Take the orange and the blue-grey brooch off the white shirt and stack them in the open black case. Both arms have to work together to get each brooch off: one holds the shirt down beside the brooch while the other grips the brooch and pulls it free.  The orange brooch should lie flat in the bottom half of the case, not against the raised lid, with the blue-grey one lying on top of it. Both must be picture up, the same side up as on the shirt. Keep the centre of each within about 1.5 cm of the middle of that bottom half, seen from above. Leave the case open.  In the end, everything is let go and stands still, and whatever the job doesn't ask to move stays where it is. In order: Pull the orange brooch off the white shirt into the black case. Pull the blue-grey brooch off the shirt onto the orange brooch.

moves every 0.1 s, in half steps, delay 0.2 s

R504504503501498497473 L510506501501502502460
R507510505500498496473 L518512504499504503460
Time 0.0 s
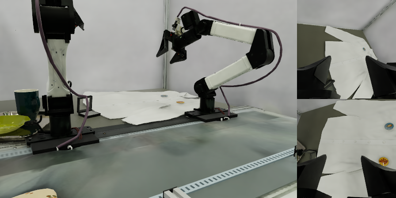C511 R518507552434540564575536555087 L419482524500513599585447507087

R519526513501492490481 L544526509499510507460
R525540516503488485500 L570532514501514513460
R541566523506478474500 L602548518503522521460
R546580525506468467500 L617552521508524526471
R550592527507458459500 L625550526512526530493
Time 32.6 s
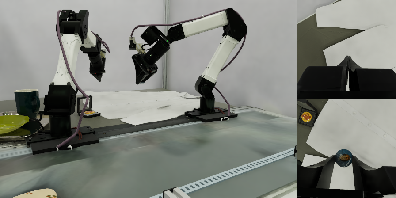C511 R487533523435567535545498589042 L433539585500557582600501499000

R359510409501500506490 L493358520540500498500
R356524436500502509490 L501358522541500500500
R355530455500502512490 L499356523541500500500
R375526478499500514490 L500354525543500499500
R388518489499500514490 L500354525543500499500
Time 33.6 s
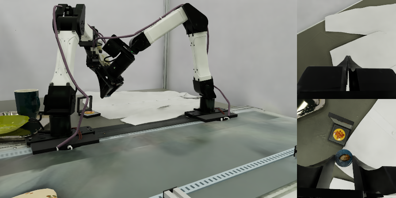C511 R452544504434568532540497591042 L431524584499548588600501501000

R471490493499498507490 L501488513506500499500
R474492494 L500494509
R474492494 L501498506
R476494495 L500502504
R485496497 L501508502
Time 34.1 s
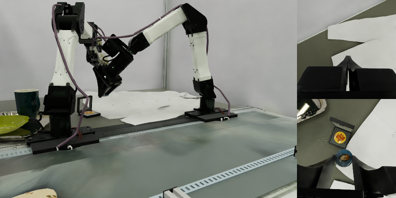C511 R451544504432566532540497592042 L431520586499543590600501501000

R495498498 L501512502
L500514500
L500514500
L500514500
L500514500
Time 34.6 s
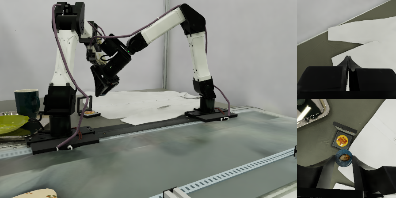C511 R448543503431565531540498592042 L431519587499542591600500501000

L500514500
L500514500
L500512500
L500508500
hold
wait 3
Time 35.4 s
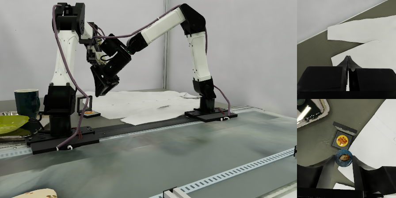C511 R448543503431565531540498592042 L431520587499543590600500501000

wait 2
R492508502
R484514504
R461534508
R441550510
R434556514
R438552512
R455534505
R464518502498496505490
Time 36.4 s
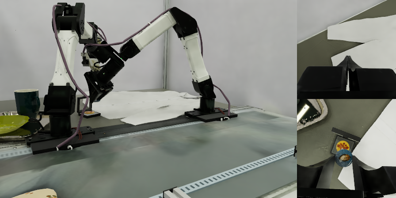C511 R441551505433567532540497591042 L431521587499543590600500501000

R476512498498496505490
R480514497
R486518499
R490522499
R493522499
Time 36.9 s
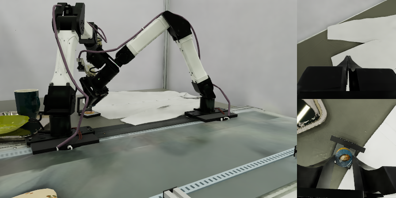C511 R436556506431566531539498592042 L431521587499543590600500501000

R495522498
R498520501
R502518499
R504516500
R505516502
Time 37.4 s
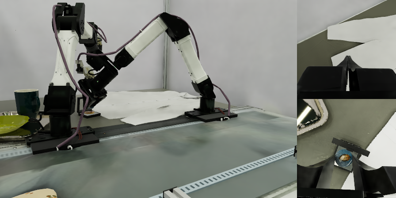C511 R434558506430565530539499592042 L431521587499543590600500501000

R505516502
R505516502
R507516501
R508516502
R508512502
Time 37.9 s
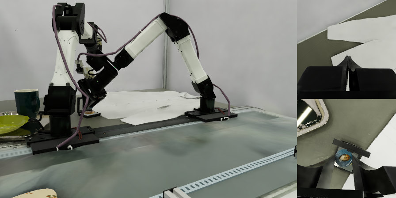C511 R434558506430565530539500592042 L431521587499543590600500501000

R507508501
R504504500
hold
hold
hold
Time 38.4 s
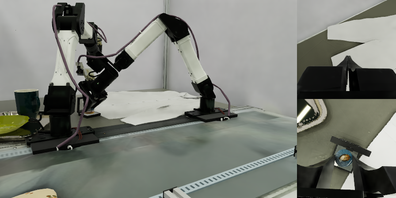C511 R435560506431565530539499592042 L431521587499543590600500501000

hold
R500498500500500500514
R500498500500500500512
R500498500500500500510
hold
hold
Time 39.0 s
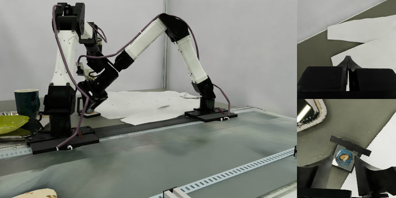C511 R435560506431566530539499592054 L431521587499543590600500501000

hold
R503490498
R505482497
R517466493
R528450493
R550430490
R562408488
R564408483
R559418483
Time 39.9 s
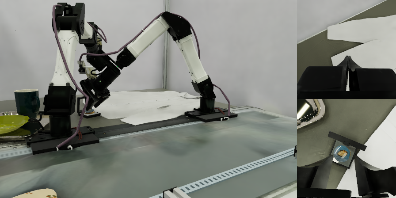C511 R440555506431566530538498592054 L431521587499543590600500501000

R549446489
R543470494503506496500
R533486498502506495500
R524492498503506496500
R520488498
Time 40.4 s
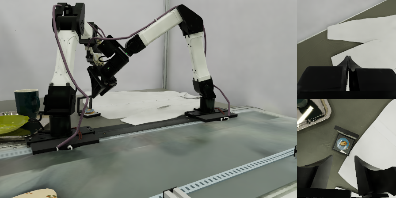C511 R445544504430565529537500593054 L431521587499543590600500501000

R515486498
R514484497
R511482496
R510482497
R506486499
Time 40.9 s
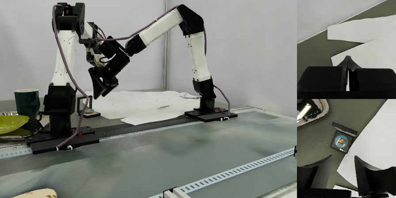C511 R447545504431566530538498592054 L431521587499543590600500501000

R504494503
hold
R500506500
R500504500
R499504498
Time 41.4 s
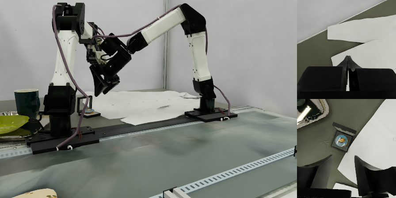C511 R448543504431565531540498592054 L431521587499543590600500501000

R499504498
R499504498
R499504498
R499504498
R499504498
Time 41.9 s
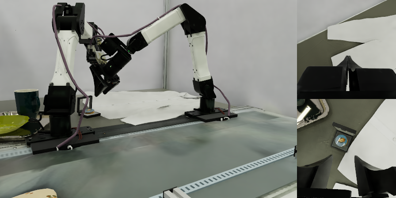C511 R448543504431565531540498592054 L431521587499543590600500501000

R499504498
R499504498
R500504500
R500504500
R500504500
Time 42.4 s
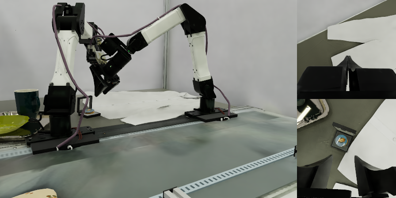C511 R448543504431565531540498592054 L431521587499543590600500501000

hold
hold
hold
hold
hold
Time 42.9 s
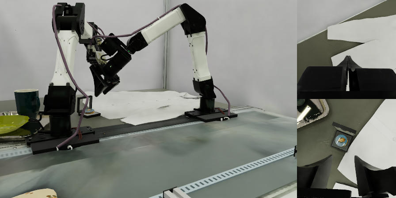C511 R448543504431565531540498592054 L431521587499543590600500501000

done
